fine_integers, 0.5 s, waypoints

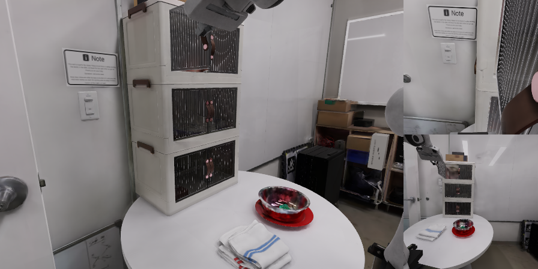R 533 149 677, 80 10 -59, 13 -99 1, 0. Camera 42 605 532, 71 -66 -23, -68 -73 -1
53283,14917,67719,-27447,-1823,-14049,0

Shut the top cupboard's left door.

53945,7625,67656,-27531,-1351,-14124,0
